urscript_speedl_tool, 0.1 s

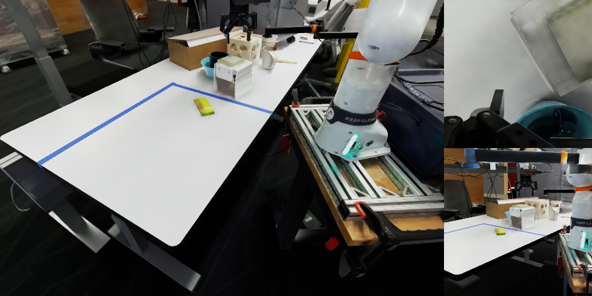R 71 268 968, 3 100 -2, -94 3 -33, 88. Camera 466, 1 66 75, 100 -1 0

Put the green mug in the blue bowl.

speedl(in_tool([0.029, 0.004, -0.011, 0.00, 0.00, 0.00]), a=5)
rq_move(0)
